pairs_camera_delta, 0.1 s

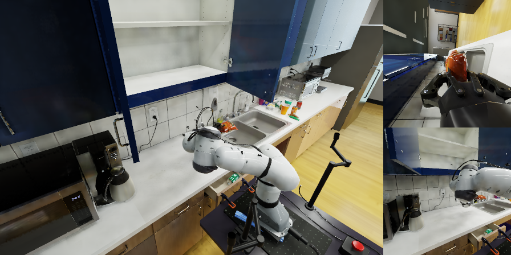R 252 6 1434, 86 -22 45, 2 91 41, 44. Camera 994, 0 -86 -52

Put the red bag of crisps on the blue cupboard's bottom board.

position x=-13 y=-51 z=-64 rotation rx=+4.7 ry=+3.0 rz=-5.1 grip=+1
